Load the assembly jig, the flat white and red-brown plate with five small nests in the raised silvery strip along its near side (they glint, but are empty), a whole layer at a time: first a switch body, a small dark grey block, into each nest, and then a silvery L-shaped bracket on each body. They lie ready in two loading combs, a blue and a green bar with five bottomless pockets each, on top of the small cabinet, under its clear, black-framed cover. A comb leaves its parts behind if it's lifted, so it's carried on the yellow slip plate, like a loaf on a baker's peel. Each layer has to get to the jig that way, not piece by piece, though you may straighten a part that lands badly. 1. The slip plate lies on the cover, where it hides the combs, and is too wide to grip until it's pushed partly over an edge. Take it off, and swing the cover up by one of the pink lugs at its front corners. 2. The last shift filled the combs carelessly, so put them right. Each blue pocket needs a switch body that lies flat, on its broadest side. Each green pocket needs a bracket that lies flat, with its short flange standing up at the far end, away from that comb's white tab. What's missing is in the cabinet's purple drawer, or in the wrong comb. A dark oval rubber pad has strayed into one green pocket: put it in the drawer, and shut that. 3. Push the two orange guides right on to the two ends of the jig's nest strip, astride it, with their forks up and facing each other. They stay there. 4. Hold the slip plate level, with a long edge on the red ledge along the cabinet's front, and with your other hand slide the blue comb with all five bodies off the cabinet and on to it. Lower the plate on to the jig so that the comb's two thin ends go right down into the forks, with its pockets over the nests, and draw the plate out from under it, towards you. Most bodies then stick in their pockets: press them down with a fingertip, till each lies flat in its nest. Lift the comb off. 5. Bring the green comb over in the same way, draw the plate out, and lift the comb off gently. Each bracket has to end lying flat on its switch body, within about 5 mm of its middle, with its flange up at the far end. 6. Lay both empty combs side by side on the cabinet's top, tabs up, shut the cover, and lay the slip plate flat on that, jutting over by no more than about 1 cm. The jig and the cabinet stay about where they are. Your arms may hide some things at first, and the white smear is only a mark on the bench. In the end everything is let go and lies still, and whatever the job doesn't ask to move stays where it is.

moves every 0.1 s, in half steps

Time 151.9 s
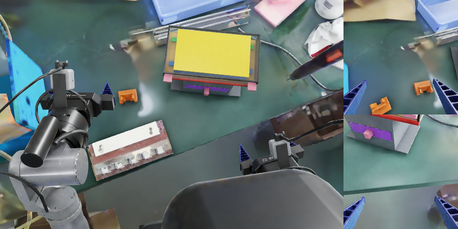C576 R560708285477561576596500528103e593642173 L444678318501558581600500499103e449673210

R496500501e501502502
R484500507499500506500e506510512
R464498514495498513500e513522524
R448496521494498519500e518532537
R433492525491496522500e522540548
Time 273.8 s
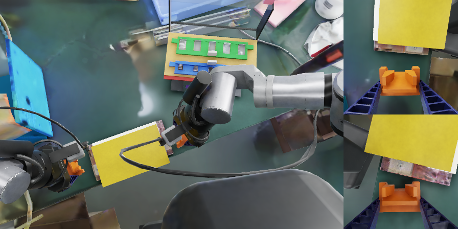C576 R505725289467591477444500583056e582627288 L429714266526596513545500411056e390614205

L500532490500534500490
L501532488500534500490
L501520494500520500490
L503516497500516500490
L501516496502520500490
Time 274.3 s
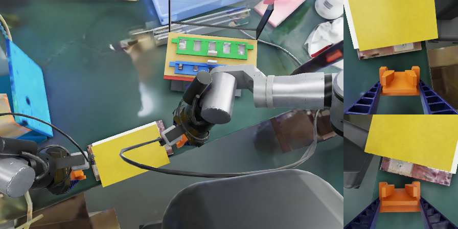C576 R505725289467591477444500583056e582627288 L429721263528596506520500402056e391619207

L501516494500518500490
L501512496500514500490e499498512
L502506500500508498490e499492512
L501504502
L503506505
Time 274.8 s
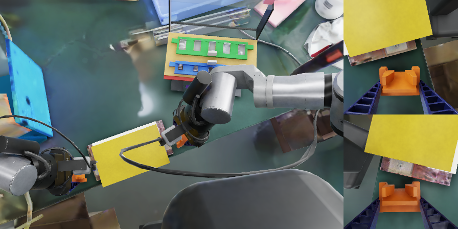C576 R505725289467591477444500583056e582627288 L430724262529596503512499401056e392620209

L505508503
L506508501
L505506503
L503502505e498494510
L501500504e498490510
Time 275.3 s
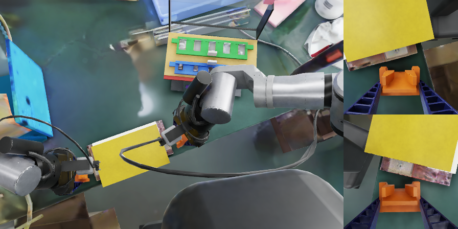C576 R505725289467591477444500583056e582627288 L431725262529596503511500401056e392621209

hold
hold
hold
hold
R496502499 L504500507
R492506498 L508502510
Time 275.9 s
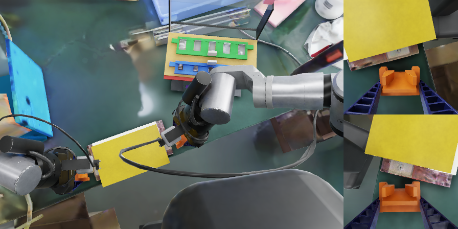C576 R504725289466591477444500583056e581627288 L431725263529596503512500401056e392621210

R486506497500502502490 L517504508500498500490
R485504494500506500490 L519504505500496500490
R493502488500506500490 L518500494500496498490
R502502482500504500490 L511500486500496498490e496484499
R507504489500506500490 L505500487500494500490e496482501
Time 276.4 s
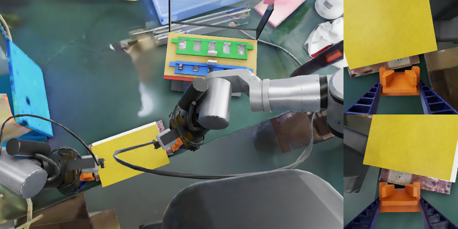C576 R501725287465591479448500585056e580628288 L434726263529595505516500401056e392621211

R506504493500506500490 L506500493500494502490
R501504494500508500490 L511500498500494500490
R496504493500508500490 L512500501500494500490
R497504495 L510500500
R497502495498508500490 L508500500500490498490
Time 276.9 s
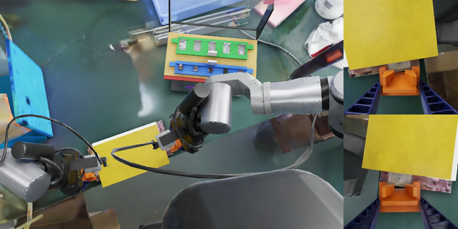C576 R501726286464591481453500588056e581628288 L436726263528596507523500403056e392621211

R495502495498516500490 L508500500500484498490
R493502494500520500490 L510500502500482500490
R493502496500520500490 L510500502500480500490
R495504497500510500490 L509502504500488498490
R498508500 L507504504
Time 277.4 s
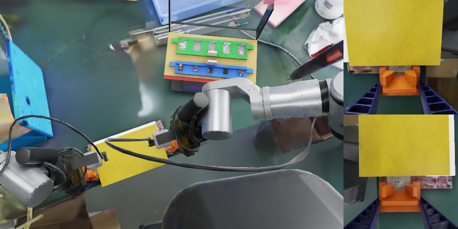C576 R500726286462591486466500594056e581629288 L436726263527596510536500407056e392622210

R498506500 L507504504
R498504500 L507502504
L505500503
L505500503
L507498504
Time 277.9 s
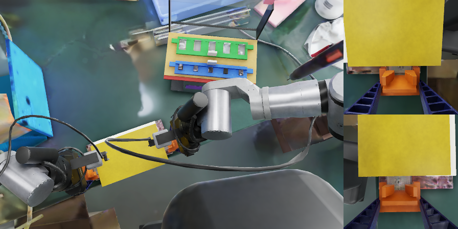C576 R500727286462591486466500594056e581629288 L436727263527596510536500407056e392622210

L507498504
L507498504
L507498504
L505498503
L505500503
L505500503
L505498503
L505498503
R499500498500500502514 L505500503502502499509
L505500503
R502500499500500500496 L506500501
R506502501500500498488
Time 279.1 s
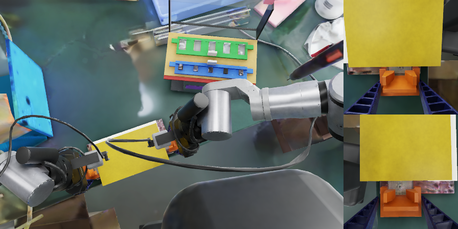C576 R499727285461591486465500594060e581630287 L437727264528595511535500407056e392622210

R505502503500502498492
R504502501
hold
hold
R502500500500500500514 L500500498498500500514
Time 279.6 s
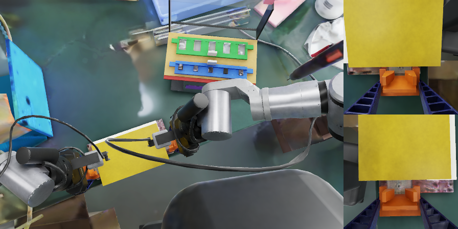C576 R499727286461591486466500594058e581629287 L437727264528595511536500407058e392622210

R500500500500500500514 L500500498498500500514
R502500500500500500509 L496500499500500502508
L494500501
hold
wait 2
R501456504 L502456500
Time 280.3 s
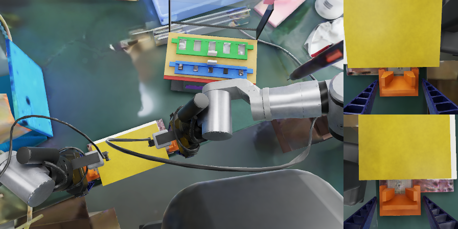C576 R500726285462591486466501594069e582629287 L437725263528596510536500407068e392621210

R504412507 L506412499
R501420523503516503500 L515428506500484498495
R507454524503532503500 L518466502499468494495
R515474526501538502500 L522484495497464493491
R514476530503538505500 L522486495497464493493
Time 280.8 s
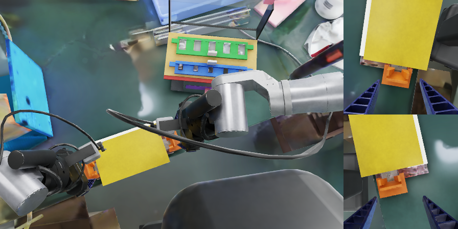C576 R503712291458591496489499599069e589622288 L441713264528595516556497417060e390612208

R516478530503538503494 L528488496496464493490
R518478529501536502494 L526488496496464493493
R515478532501536504494 L528486496497464493490
R517478533501538502500 L526488496497464493493
R517478531503538503500 L528488494497464493490
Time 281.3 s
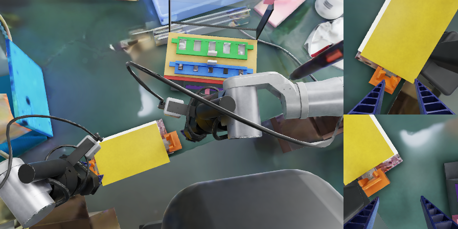C576 R507707300458590513524497597062e595621286 L446710263526594522581491442045e390613206

R517478533503538503500 L526488494497464493493
R517478531501538502495 L526490494496464493490
R515476532503538503495 L524494493496464493493
R517478533503538503495 L524496493497464493491
R517478533501538504500 L523496491497464493494
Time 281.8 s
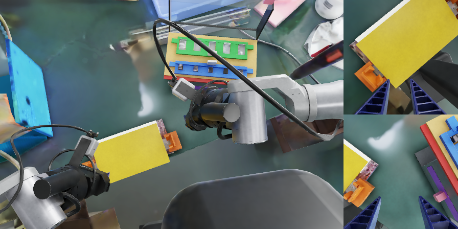C576 R512702308464589529557496582056e598621285 L452708262523593528595485473031e391618202

R517476535501538504500 L523498491498464489492
R517476535503538503500 L520500492501466486494
R517478533503538503495 L516504491507472479500
R516478530503538503495 L516504491512478474500
R515478532503538503495 L509508488513478472500e504468448
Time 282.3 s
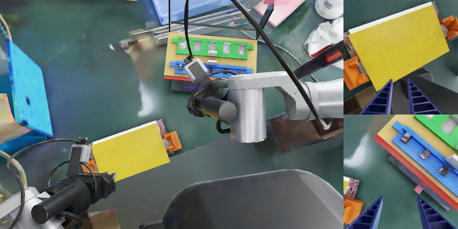C576 R518697316475587542582496557051e597621285 L457708262531586541595468496025e393620192

R513476532501536502500 L507508487513478472500e508476446
R516476537501538502500 L506512485511478472500
R516476537503538503500 L507512487511476470500
R515476534503538503495 L505514487513476472500
R514474536503538503495 L503514486513476472500
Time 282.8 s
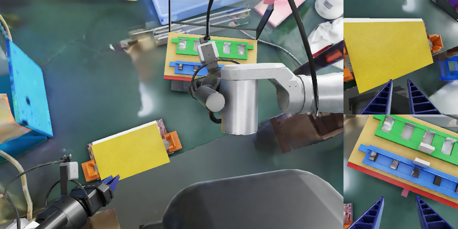C576 R523692323488586549596497528048e593622286 L459710260541572556584446507025e397619179

R516474537503538505494 L503516486513478472500
R517476535503540505500 L504518484513478472500
R517478535503540503500 L506520485513478472500
R515476534503538503500 L506520485513478472500
R507484522501522502500 L506520485513478472500
